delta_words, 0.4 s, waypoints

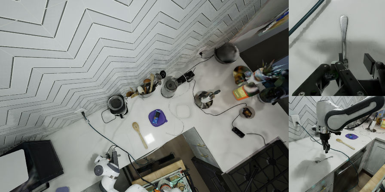R -311 1403 -247, 2 100 2, 20 1 -98, 43. Camera 1516, 0 97 25, 100 0 0

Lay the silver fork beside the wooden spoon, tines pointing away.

R left 11 down 2 away 5 tipnear 1 ccw 2 tipleft 1 open 1
